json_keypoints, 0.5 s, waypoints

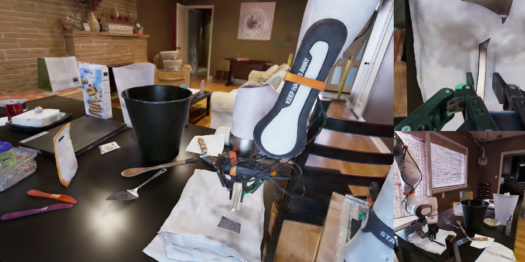R 349 8 37, 0 0 -100, 95 32 0, 30. Camera 157 500 479, 53 -74 -41, -80 -60 4
{"arm": {"points": [349.2, 8.0, 157.0, 325.5, -0.2, 37.0, 372.8, 15.9, 36.9]}}

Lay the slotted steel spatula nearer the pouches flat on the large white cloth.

{"arm": {"points": [369.6, 16.1, 193.5, 333.0, 4.8, 73.7, 405.0, 28.0, 73.4]}}
